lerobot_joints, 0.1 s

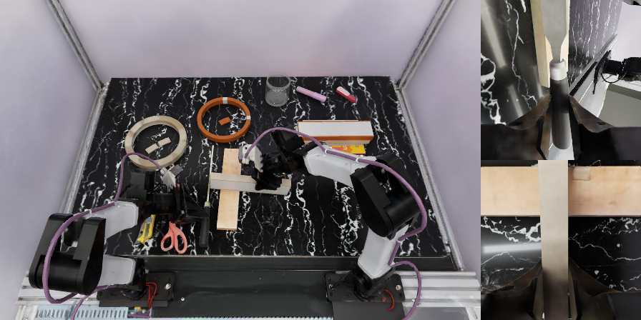R joints 32 104 62 -19 -36 -45, 292 -25 51, 2 71 -70, 100 -4 -1, 22. L joints -8 76 19 2 53 -33, 188 133 58, 24 -84 -49, -1 -51 86, 19. Camera -174 7 949, 52 2 -85, 1 -100 -2
{"right_j1.pos": 31.9, "right_j2.pos": 103.8, "right_j3.pos": 61.8, "right_j4.pos": -18.6, "right_j5.pos": -36.4, "right_j6.pos": -45.2, "right_grip.pos": 25, "left_j1.pos": -7.9, "left_j2.pos": 75.8, "left_j3.pos": 19.2, "left_j4.pos": 1.9, "left_j5.pos": 53.4, "left_j6.pos": -32.7, "left_grip.pos": 22}

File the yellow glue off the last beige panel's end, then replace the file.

{"right_j1.pos": 31.9, "right_j2.pos": 103.8, "right_j3.pos": 61.8, "right_j4.pos": -18.6, "right_j5.pos": -36.4, "right_j6.pos": -45.2, "right_grip.pos": 0, "left_j1.pos": -0.1, "left_j2.pos": 74.0, "left_j3.pos": 24.3, "left_j4.pos": -13.9, "left_j5.pos": 57.8, "left_j6.pos": -22.2, "left_grip.pos": 0}
